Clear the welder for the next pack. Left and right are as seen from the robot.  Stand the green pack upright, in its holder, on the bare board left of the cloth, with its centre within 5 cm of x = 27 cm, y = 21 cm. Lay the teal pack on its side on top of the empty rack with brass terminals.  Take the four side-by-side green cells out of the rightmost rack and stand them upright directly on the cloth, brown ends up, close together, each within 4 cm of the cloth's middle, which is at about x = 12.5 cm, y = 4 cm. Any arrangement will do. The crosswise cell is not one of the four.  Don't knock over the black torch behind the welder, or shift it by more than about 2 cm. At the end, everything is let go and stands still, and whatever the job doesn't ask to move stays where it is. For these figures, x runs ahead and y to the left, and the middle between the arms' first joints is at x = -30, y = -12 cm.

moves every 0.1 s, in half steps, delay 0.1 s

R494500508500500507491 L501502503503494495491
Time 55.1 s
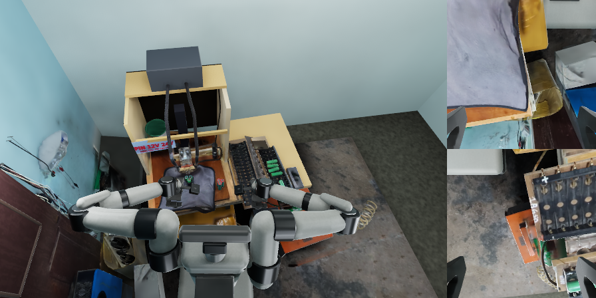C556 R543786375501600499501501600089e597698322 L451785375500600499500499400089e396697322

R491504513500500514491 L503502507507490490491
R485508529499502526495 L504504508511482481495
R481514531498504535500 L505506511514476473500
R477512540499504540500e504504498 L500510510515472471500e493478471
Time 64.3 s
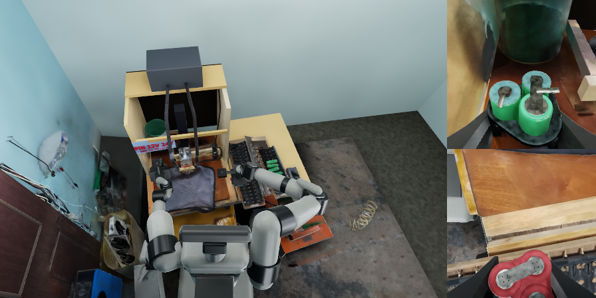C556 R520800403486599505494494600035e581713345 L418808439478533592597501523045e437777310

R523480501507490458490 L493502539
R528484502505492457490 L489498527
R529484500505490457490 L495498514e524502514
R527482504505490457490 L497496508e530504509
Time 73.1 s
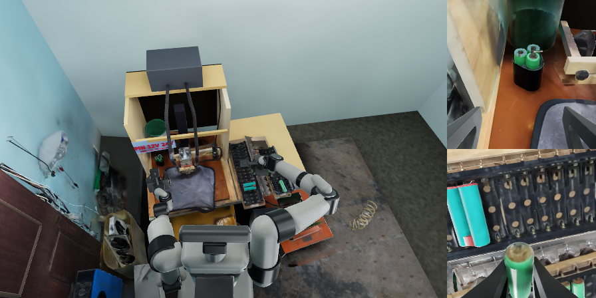C556 R539794415474595516501484599018e587702338 L420798417478533592597500523065e453782290

R400482476506518541490
R399486477507518539490
R399490477506518541490
R398496479506520541490
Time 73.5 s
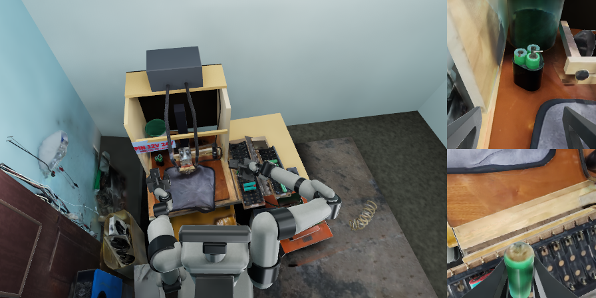C556 R518791411451583526520482596018e589708337 L420798417478533592597500523065e453782290

R393500480508518542490
R387502481507516543490
R383502480506516545490
R386506483507518543490
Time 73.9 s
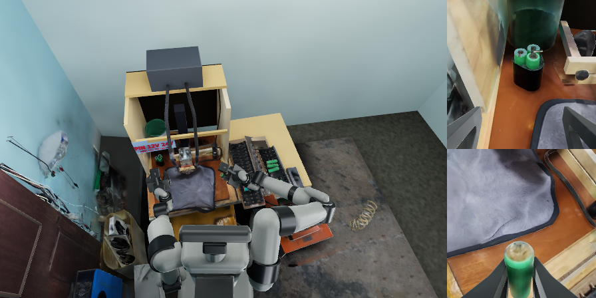C556 R495792407432562540540485590018e586724337 L420798417478533592597500523065e453782290

R384510482507518543490
R385512484508518544490
R391514489508518544490
R395524494505514535490
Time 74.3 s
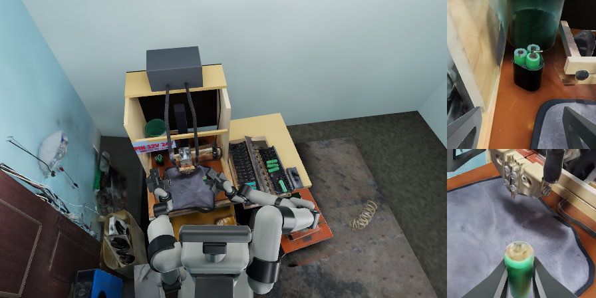C556 R473796404423538552554495584018e576744336 L420798417478533592597500523065e453782290

R396530499505512528490
R421524509505506518490e429578483
R444518511502502508490e445554484
R470516509
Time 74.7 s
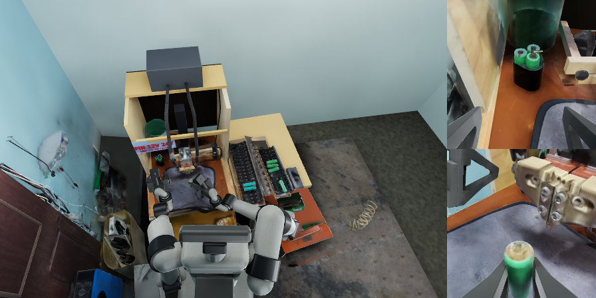C556 R460802405423529556559499581018e565757334 L420798417478533592597500523065e453782290

R481514506
R489502505
R495498504
R498494503
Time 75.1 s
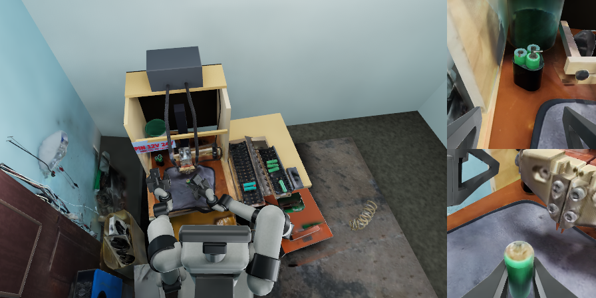C556 R458804406423529556559499581018e562760334 L420798417478533592597500523065e453782290

R498494503
R499496504
R498494503
R499496502
hold
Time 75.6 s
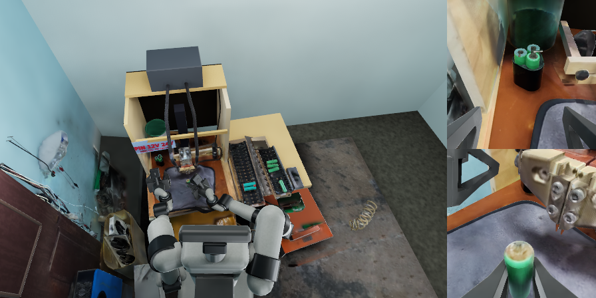C556 R458804407423529556558499581018e560760334 L420798417478533592597500523065e453782290

hold
R487508505
R470518511
R465518512
R466516508
R476512508
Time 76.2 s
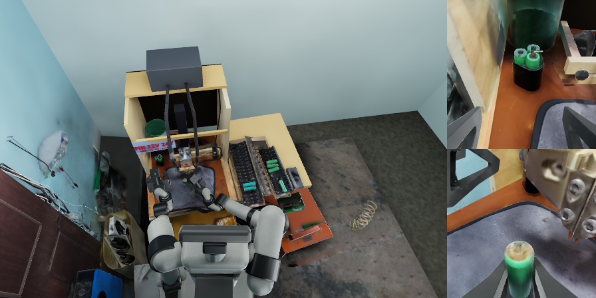C556 R452807409422529556558498581018e556762335 L420798417478533592597500523065e453782290

R487510505e479518488
R493504503e489514488
R498506496
R496502495
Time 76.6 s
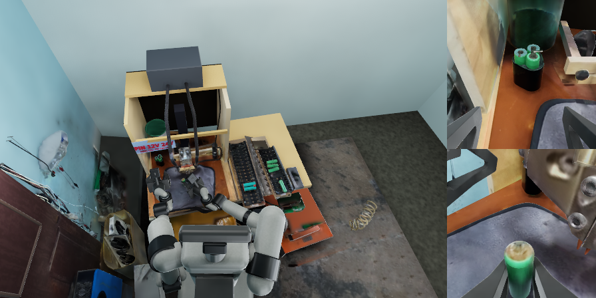C556 R451808410423528557559498581018e552764334 L420798417478533592597500523065e453782290

R496502495
R496502495
R498502496
R498502496
R498500496
R498500496
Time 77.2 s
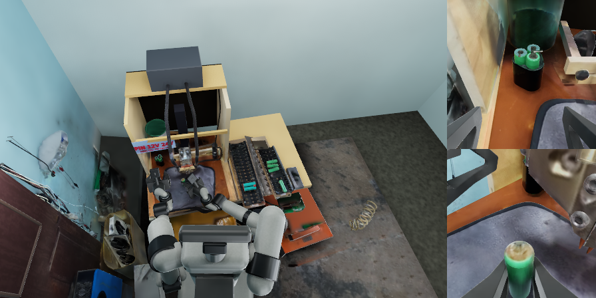C556 R451808410422529556558499581018e552764334 L420798417478533592597500523065e453782290

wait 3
R500500500499498502517
R500500500499498502517
R502500501500500500515
R503500502
hold
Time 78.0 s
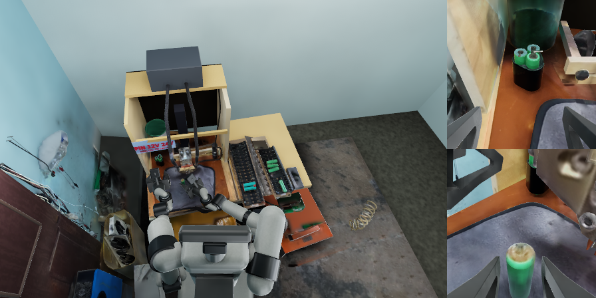C556 R450809409422529556558499582033e553764333 L420798417478533592597500523065e453782290

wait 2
R517488490
R533478479
R566474467498498492500
R591470465498496484500
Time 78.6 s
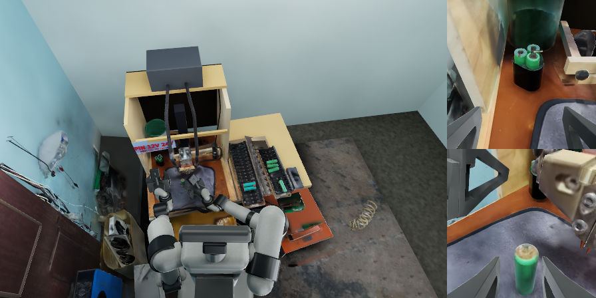C556 R455803404421529554557500582033e561760332 L420798417478533592597500523065e453782290

R609470489498488472500e600434498
R614482510497482459500e589418512
R617480524496482456500
R613474526496482456500
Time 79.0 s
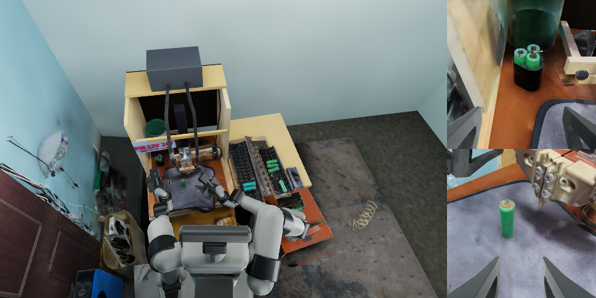C556 R476798403425549544546491588033e578746333 L420798417478533592597500523065e453782290

R611474525496480456500
R611476525498480457500
R611480525498480457500
R609484521496480456500
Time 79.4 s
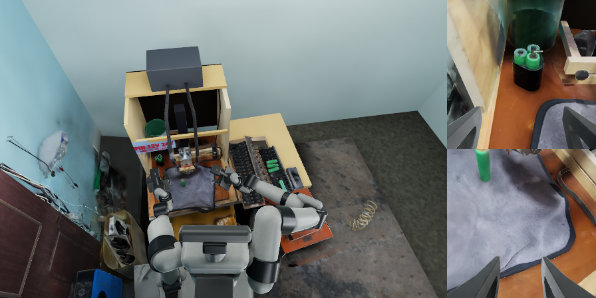C556 R500793408438573530526483595033e587725337 L420798417478533592597500523065e453782290

R610488527495480453493
R616492533495480453493
R617494534496482456500
R614496532496482456500
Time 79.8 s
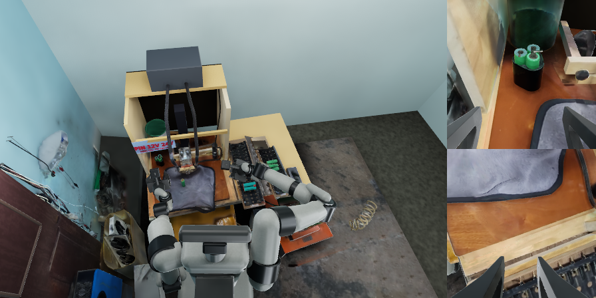C556 R522792413461590519506482598026e588712338 L420798417478533592597500523065e453782290

R610500534496480456500
R608500537497480459500
R605502538495480458500
R603506537495478458500
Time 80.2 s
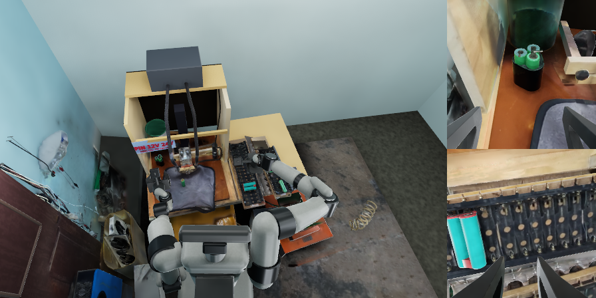C556 R542792419484598512489486598026e586706340 L420798417478533592597500523065e453782290

R599506539495478458500
R602508538495478458500
R592520536496482463500
R585532531495484468500
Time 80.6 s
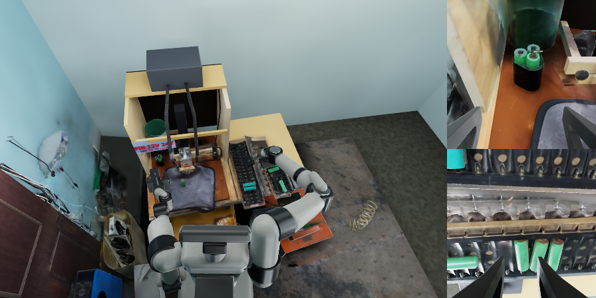C556 R563794427512599509472495596026e582706344 L420798417478533592597500523065e453782290

R549544517495490482500
R518550505497496493500
R503542499
R503526502
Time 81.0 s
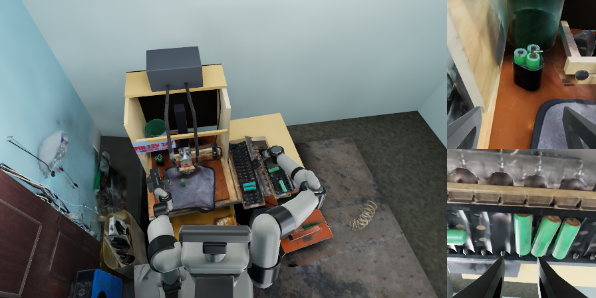C556 R569803428520598506467501594026e579709347 L420798417478533592597500523065e453782290

R505508506
R504500508
R502500504
R502500504
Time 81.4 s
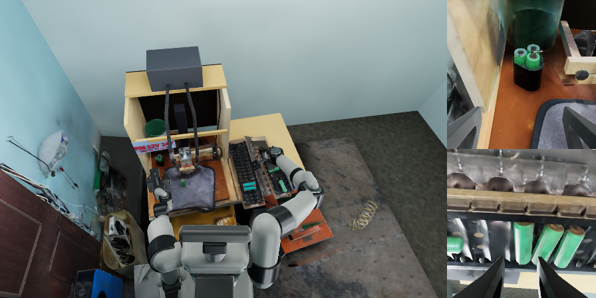C556 R570804429520598507467500594026e579711347 L420798417478533592597500523065e453782290

R505500503
R505500503
R503500502
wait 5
R503516502
R508530503
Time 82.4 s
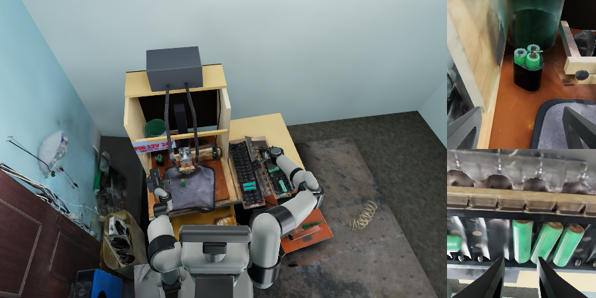C556 R571804430520598508467499594026e578712348 L420798417478533592597500523065e453782290

R508544498
R506548499
R503540502
R500532500
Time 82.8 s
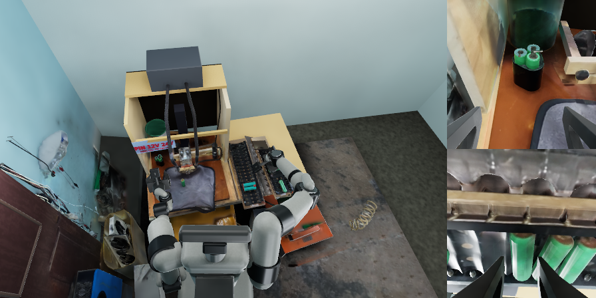C556 R573813430521598507467500595026e576717349 L420798417478533592597500523065e453782290

R500522500
R500514500
R499506502500502500475
R497502501500502500475
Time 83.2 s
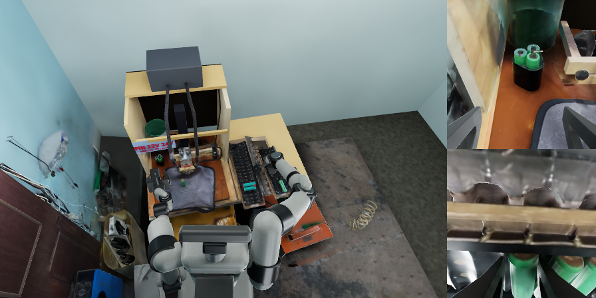C556 R573816430520598507467500595018e575719350 L420798417478533592597500523065e453782290

R498500499500500500483
R500500500500500500483
R500500500500500500483
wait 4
R504478501
R508454503
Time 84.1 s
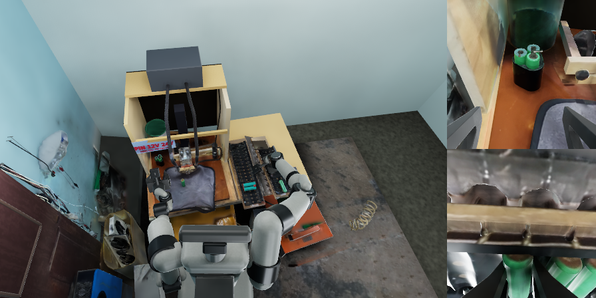C556 R573816430520598507467500594018e576717349 L420798417478533592597500523065e453782290

R487428494500506510490
R463408487504512519490
R436426473505516528490
R421452463505520535490
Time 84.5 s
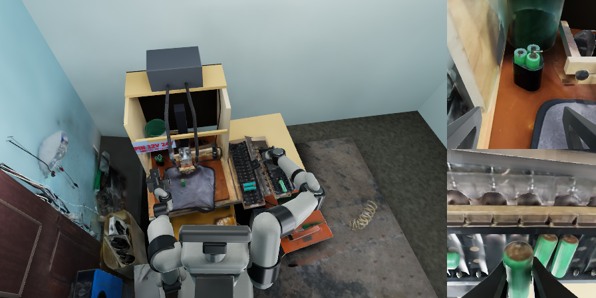C556 R561800427503600509476492597018e582710344 L420798417478533592597500523065e453782290

R413468457505520539490
R411474454505520539490
R412478455505520539490
R411478456505520539490
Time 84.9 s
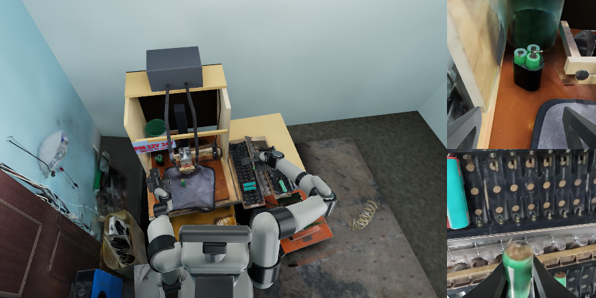C556 R541794418475596515493483598018e588708338 L420798417478533592597500523065e453782290

R410482458503522541490
R408480464505522542490
R410488465505522539490
R408494464505520539490
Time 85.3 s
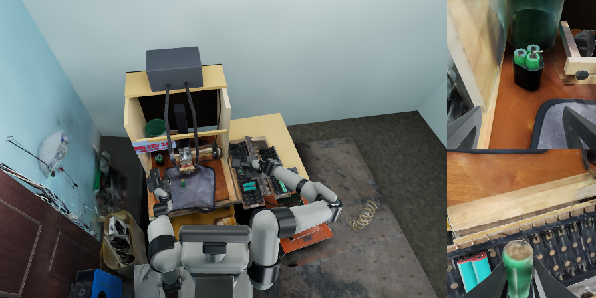C556 R521791411451583525514479597018e591712334 L420798417478533592597500523065e453782290

R406498465503520541490
R403498465504520544490
R400502468504520544490
R396506468504518544490
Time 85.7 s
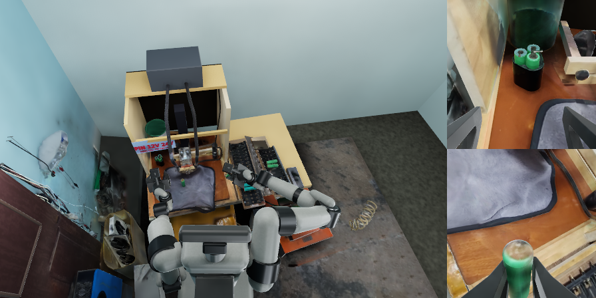C556 R502791405433565537534482592018e590723332 L420798417478533592597500523065e453782290

R392506467506518545490
R392508467506518545490
R392510467504518544490
R395514470504518544490e444618472
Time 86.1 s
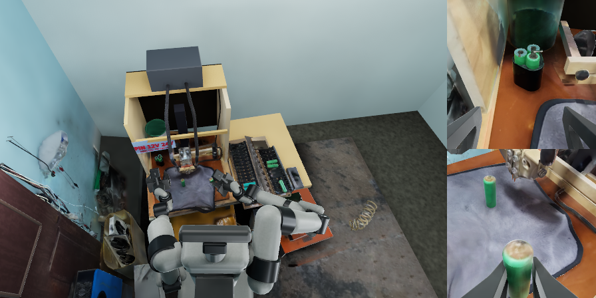C556 R484792401424543548549490587018e584739330 L420798417478533592597500523065e453782290

R396528478503516538490e429620469
R397538488502514533490
R409540506500508517490
R420536521502502508490
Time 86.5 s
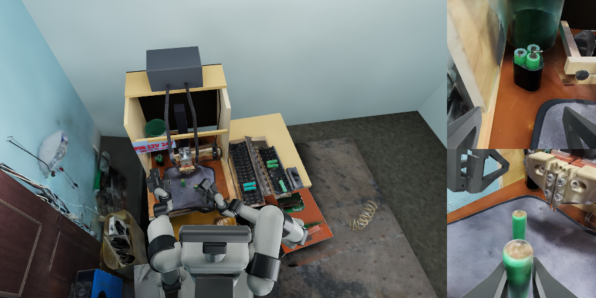C556 R464802397421527555558500582018e571759327 L420798417478533592597500523065e453782290

R440528527e431544499
R452520521e441536494
R463516504
R476514500
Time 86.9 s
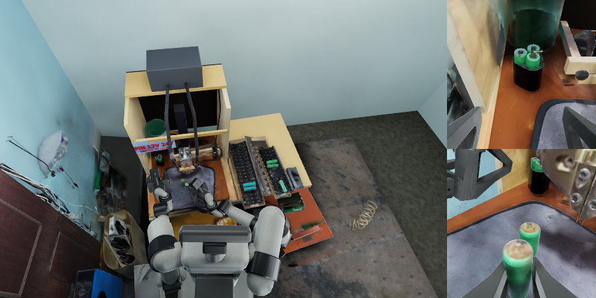C556 R454807402421525556558499581018e559766327 L420798417478533592597500523065e453782290

R492506504
R497498505
R497496501
R497496501
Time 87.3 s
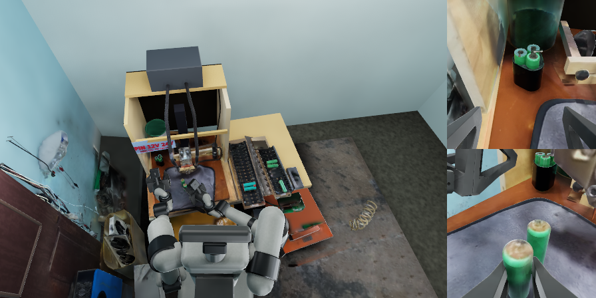C556 R454808402421525556558499581018e557767327 L420798417478533592597500523065e453782290

R497496501
R499496502
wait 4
R499506502
R498514503
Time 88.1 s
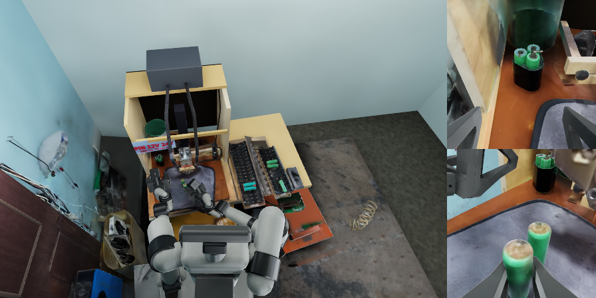C556 R454808402421525556558499582018e557767327 L420798417478533592597500523065e453782290

R497512501498500499517
R498504496498500499517
R498500496498500499515
hold
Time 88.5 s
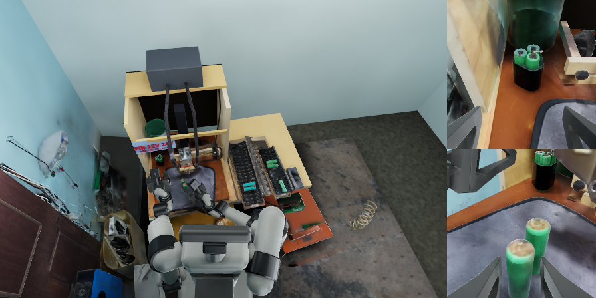C556 R454809403421525556558499581033e556767327 L420798417478533592597500523065e453782290

hold
hold
hold
R516492487
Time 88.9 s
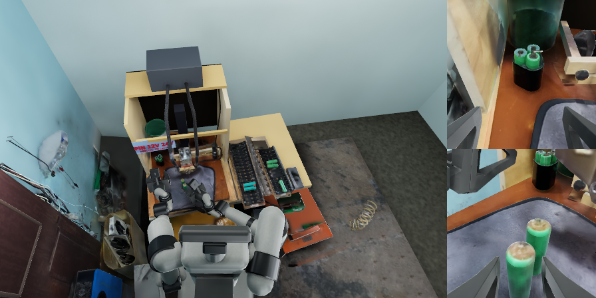C556 R453809403421525556558499582033e558767326 L420798417478533592597500523065e453782290

R531480475
R563472468497498493500
R587468468496498488500e590462474
R605468499496492473500e594440497
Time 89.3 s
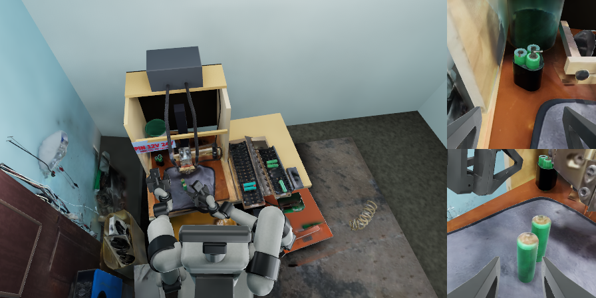C556 R465801396421530553555498583033e570759326 L420798417478533592597500523065e453782290

R610480519491488460500
R613478536492484456500
R607464542494484459500
R607472539493484457500
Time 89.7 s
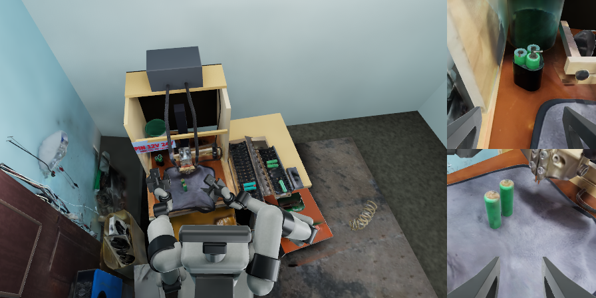C556 R484797400427553543546491589033e583745328 L420798417478533592597500523065e453782290

R606474536493484457500
R606474540492486458500
R605474545492486458500
R608482547492484458493
